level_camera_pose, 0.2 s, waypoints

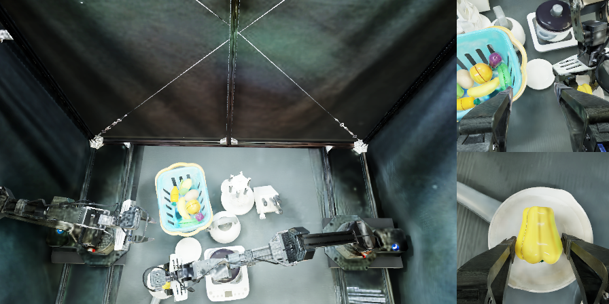R -204 1219 68, -62 78 -12, -20 0 98, 49. L -229 1023 211, 76 65 -4, -5 0 -100, 49. Camera 1249, 2 90 44, 100 -2 0
R449805267438578488480500598049 L443756303576565496495500400049

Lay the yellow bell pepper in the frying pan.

R449804267438577487481500598044 L443756303576565496495500400050
